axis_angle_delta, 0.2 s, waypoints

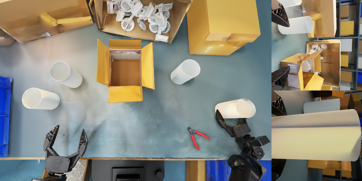R 366 -504 38, 92 37 -15, 37 -93 -1, 87. L 278 221 219, 96 -16 -22, -16 -99 2, 92. Camera 308 1 871, 16 -5 -99, 0 -100 5

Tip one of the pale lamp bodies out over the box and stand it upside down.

right position: 0.6 1.1 4.1; rotation: -0.43 -0.42 0.80 1.1; gripper: 7.6
